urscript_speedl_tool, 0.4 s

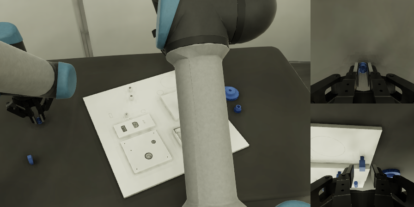R 110 644 792, 34 71 -62, 87 0 49, 29. L -345 668 577, 0 100 0, 91 0 42, 12. Camera 700, 1 72 69, 100 -1 0

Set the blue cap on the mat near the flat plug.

speedl(in_tool([0.009, -0.001, 0.054, 0.00, 0.00, 0.00]), a=5) # right
rq_move(167) # right
speedl(in_tool([0.000, 0.000, 0.010, 0.00, 0.00, 0.00]), a=5) # left
rq_move(254) # left
